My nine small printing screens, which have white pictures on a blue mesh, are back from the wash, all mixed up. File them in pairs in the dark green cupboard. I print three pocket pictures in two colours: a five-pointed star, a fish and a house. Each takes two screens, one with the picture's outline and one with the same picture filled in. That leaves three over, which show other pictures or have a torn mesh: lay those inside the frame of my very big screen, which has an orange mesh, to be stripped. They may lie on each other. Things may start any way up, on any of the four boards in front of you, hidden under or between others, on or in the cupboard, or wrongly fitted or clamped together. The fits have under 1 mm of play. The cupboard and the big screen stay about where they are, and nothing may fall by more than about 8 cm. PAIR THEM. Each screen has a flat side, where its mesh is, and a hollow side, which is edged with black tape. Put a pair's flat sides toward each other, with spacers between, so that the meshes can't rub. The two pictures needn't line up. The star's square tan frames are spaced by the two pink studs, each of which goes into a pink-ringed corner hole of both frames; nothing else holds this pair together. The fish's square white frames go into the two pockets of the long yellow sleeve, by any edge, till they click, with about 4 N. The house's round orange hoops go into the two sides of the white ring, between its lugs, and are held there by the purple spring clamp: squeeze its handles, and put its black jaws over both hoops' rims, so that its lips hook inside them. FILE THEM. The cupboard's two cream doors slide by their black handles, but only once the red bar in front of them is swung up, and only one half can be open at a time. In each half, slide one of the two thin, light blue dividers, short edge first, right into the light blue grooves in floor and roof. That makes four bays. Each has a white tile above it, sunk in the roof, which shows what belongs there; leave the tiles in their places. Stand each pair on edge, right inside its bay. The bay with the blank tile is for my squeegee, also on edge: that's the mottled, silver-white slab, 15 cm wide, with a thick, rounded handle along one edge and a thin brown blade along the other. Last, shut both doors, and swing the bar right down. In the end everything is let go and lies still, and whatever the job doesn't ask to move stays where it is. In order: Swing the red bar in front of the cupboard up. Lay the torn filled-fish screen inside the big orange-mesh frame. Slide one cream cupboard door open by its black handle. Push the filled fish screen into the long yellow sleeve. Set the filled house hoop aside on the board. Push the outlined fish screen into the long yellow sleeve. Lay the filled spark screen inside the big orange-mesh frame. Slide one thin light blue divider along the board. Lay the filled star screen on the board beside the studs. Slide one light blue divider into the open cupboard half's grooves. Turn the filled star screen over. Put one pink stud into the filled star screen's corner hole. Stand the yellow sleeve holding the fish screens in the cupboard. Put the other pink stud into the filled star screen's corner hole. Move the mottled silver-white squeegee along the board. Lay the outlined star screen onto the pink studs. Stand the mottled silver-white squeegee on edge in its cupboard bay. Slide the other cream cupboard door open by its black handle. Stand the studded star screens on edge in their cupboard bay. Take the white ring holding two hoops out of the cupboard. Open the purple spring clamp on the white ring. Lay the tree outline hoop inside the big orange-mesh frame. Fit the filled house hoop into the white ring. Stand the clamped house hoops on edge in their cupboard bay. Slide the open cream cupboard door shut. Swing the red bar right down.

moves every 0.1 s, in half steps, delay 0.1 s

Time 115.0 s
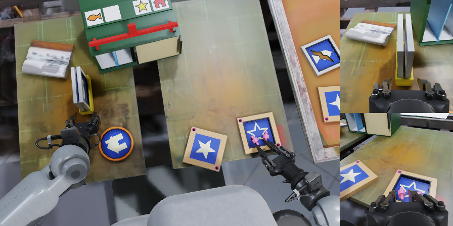C577 R570779295452558566582502558029e617685166 L434779320488573567599502516058e374722209

R498514514502498500500 L498518516e496492512
R498514510 L494518513
R499512504 L499510508
R502510502e498516500 L501508506
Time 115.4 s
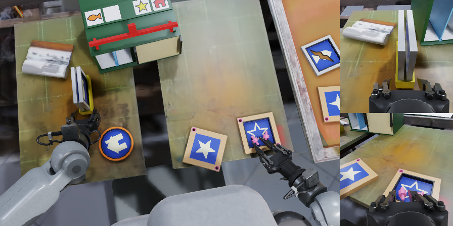C577 R569782297450558565580502559029e618692167 L433783323488573567599501516058e374723211

R502510502e496518497 L501508508
R501510504 L499510508
R502510502 L499510508e496492510
R504510503 L499510506e496490512
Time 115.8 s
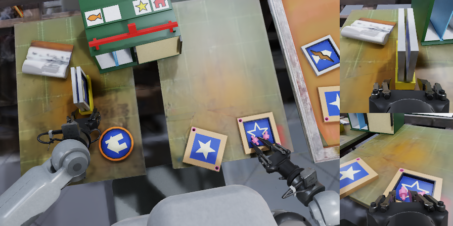C577 R568783297450558565580502560029e618694167 L433785324489573568599501516058e374724211

R503510505 L499508506
R504508503 L499504504
R504506501
R504504501
